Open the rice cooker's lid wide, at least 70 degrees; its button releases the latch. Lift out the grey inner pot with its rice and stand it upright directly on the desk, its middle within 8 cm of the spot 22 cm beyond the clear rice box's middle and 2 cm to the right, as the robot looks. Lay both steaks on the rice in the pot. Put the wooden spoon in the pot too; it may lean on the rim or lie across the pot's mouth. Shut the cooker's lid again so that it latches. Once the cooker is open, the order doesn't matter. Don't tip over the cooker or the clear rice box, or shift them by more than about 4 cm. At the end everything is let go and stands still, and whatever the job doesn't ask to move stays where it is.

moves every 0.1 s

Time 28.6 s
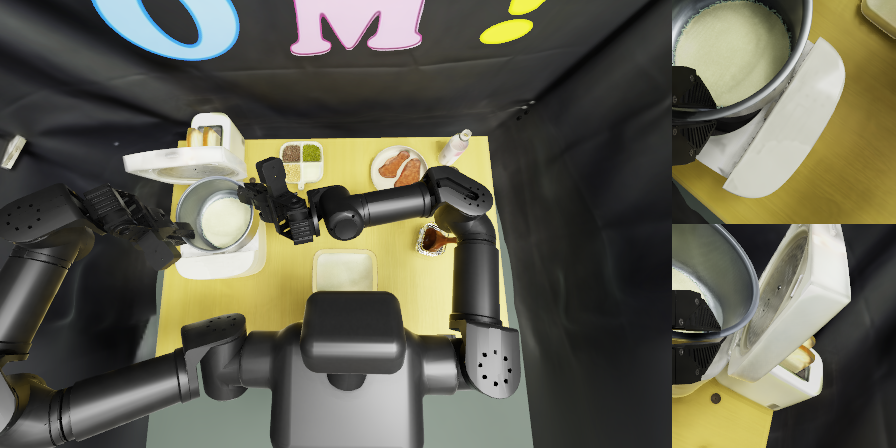C579 R433682309430558543571544555011e562651286 L395688277504600503421505439012e377606205

R514500501 L514500502
R513500501 L513501502
R513500501500501500490 L514501502500501500490
R514500500 L514500502
R514500500500502500490 L514500502
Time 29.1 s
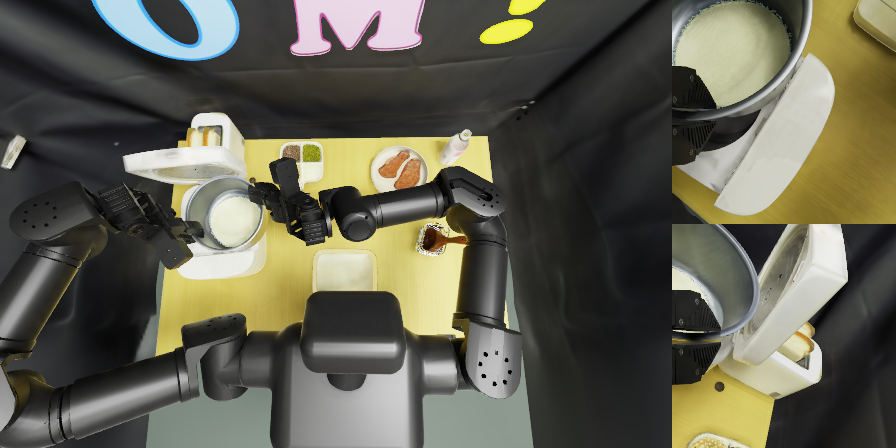C579 R440682310431558544572544554011e569651286 L402688278504600504420505440012e377605206

R514500501 L515501502500501499490
R515500501 L515501502
R514500501 L514501502500501500490
R513500501 L513501502
R513500500499501500490 L513501502499501499490
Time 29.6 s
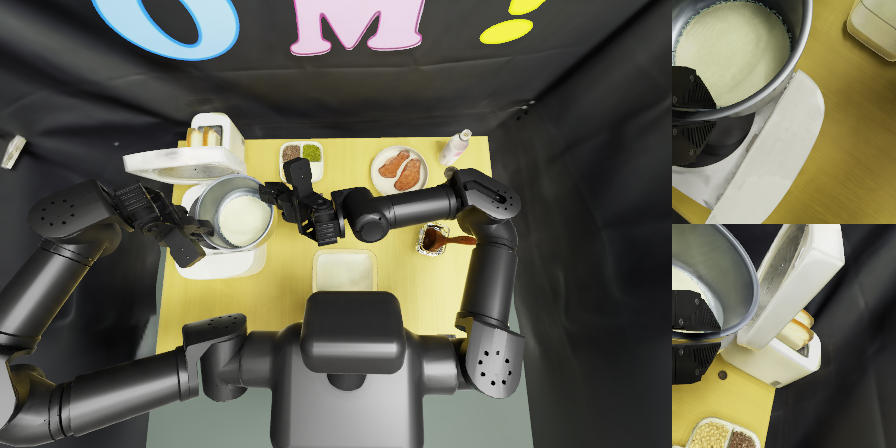C579 R447682310432558545572544553011e575651284 L408687279504600504419505441012e377604208

R514500500 L514501501
R514500501500502500490 L515501502500501500490
R515500501 L515500502
R513499501 L514500502
R513499501 L514501502500501499490
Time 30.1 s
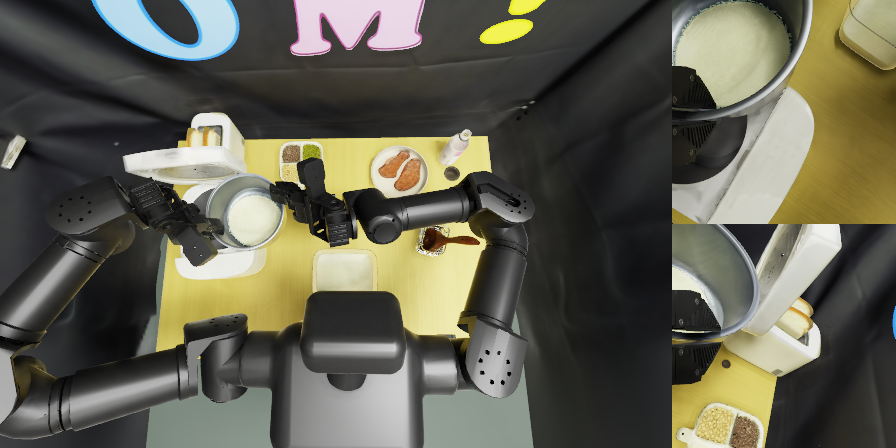C579 R454682310433558546574544552011e582651283 L415687280504600504418505442012e378603211

R514500500 L514501502
R514500500500501500490 L515501501499501499490
R515500501 L515501502
R515500501500502500490 L515501502500501500490
R512500501 L513501502
